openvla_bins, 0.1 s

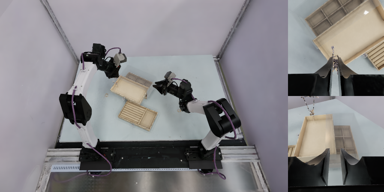R 70 -70 954, -84 -46 29, 54 -76 37, 20. L -161 -129 965, 59 9 80, 45 79 -41, 8. Camera 972, -3 -51 -86

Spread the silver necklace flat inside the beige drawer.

128 128 128 128 128 128 60 131 130 130 128 128 128 0
